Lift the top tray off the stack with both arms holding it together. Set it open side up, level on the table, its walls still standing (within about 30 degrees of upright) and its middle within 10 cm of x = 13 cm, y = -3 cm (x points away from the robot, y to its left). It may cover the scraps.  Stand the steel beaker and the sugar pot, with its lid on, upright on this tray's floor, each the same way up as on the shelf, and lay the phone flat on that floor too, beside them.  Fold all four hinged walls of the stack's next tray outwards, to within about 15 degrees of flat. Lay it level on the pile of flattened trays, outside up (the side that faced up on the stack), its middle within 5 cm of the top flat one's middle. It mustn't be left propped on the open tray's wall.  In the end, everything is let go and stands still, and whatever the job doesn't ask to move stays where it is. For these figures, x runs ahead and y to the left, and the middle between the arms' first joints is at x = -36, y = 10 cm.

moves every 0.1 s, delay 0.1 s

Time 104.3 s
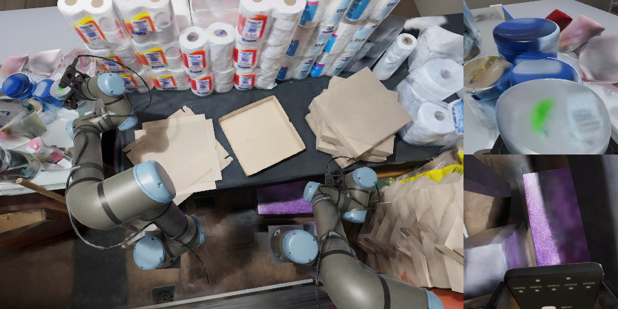C573 R622795297500600503511497599082 L340725380417551520524500597078

R459469470499516503490
R464476468498515503490
R470483468498514502490
R475488470498512502490
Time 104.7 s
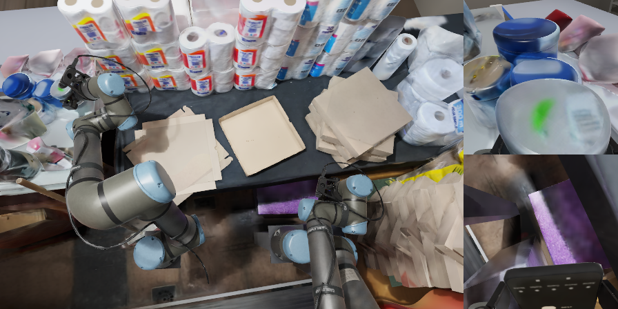C573 R607783286497600502531499595082 L340725380417551520524500597078

R482492474498510501490
R487495480499508501490
R493498487499505500490
R497500494
